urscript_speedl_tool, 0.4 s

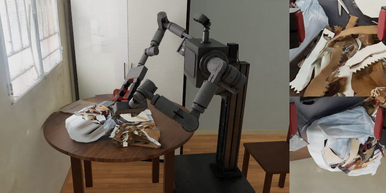R -154 751 1998, -38 64 -67, 64 -34 -69, 106. L -136 745 1702, -24 56 80, 97 5 25, 106. Camera 880, 0 34 94, 100 0 0

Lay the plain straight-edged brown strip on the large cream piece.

speedl(in_tool([-0.070, 0.121, 0.086, -0.39, -0.47, 1.31]), a=5) # right
rq_move(0) # right
speedl(in_tool([0.000, 0.000, 0.000, 0.00, 0.00, 0.00]), a=5) # left
rq_move(0) # left
